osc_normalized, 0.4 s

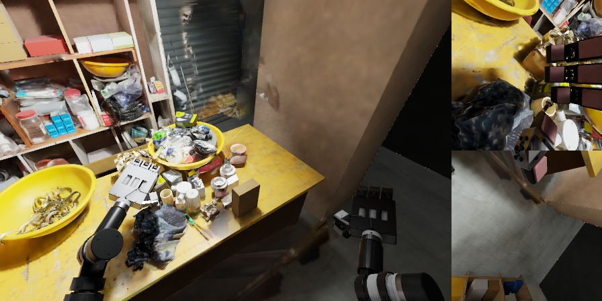R 517 -473 144, 76 18 -62, 19 -98 -6, 117, tips -37 85 167, 69 210 227, 67 239 202, 64 257 170. L 675 274 159, 41 -70 -59, -85 -52 2, 29, tips -21 -99 155, -26 -131 148, -38 -147 121, -39 -166 96. Base. Camera 112 -4 816, 78 -2 -62, -3 -100 0

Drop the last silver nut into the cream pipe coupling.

[0.000, 0.000, 0.000, 0.000, 0.000, 0.000, -1.00, 0.000, 0.000, 0.000, 0.000, 0.000, 0.000, 0.000, 0.000, 0.000, 0.000, 0.000, 0.000, 0.069, -0.025, -0.008, 0.000, 0.000, 0.000, 0.53, 0.000, 0.000, 0.000, 0.000, 0.000, 0.000, 0.000, 0.000, 0.000, 0.000, 0.000, 0.000, 0.000, 0.000, 0.000]
